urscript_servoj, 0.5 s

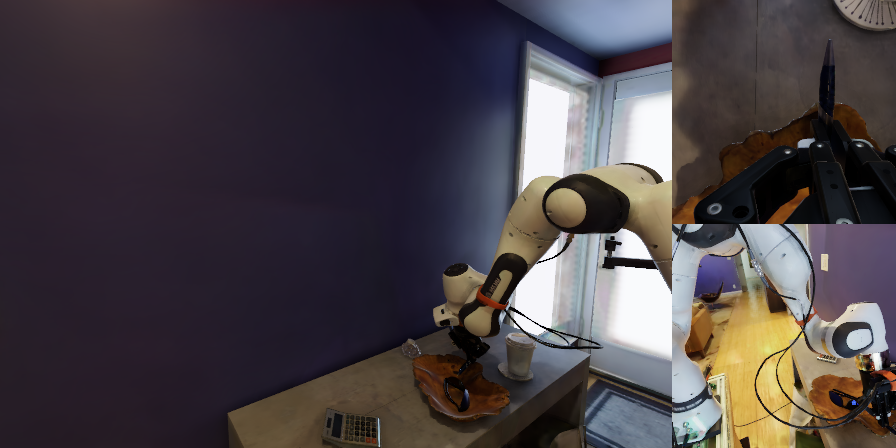R joints -4 27 -21 -122 -29 154 -76, 529 -296 74, -1 -39 -92, -99 16 -6, 10. Camera 134 706 635, 70 -70 -13, -71 -71 -1
servoj([-0.0777, 0.4667, -0.3650, -2.1347, -0.4999, 2.6894, -1.3316])
rq_move(226)

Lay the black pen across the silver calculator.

servoj([-0.2185, 0.2774, -0.2495, -2.1667, -0.3392, 2.5960, -1.7691])
rq_move(254)
